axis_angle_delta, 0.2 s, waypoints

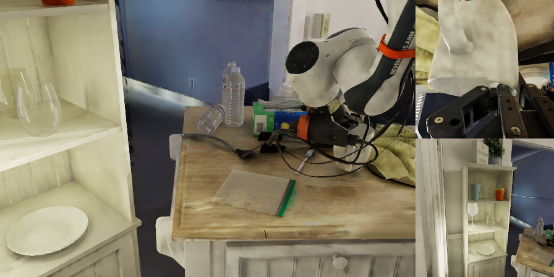R 382 -440 104, -7 -74 -67, 100 -2 -8, 13. Camera 128 513 479, 53 -75 -40, -81 -58 0

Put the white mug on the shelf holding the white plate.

position: 0.0 -0.1 0.6; rotation: 0.00 0.99 -0.16 0.9; gripper: 0.0
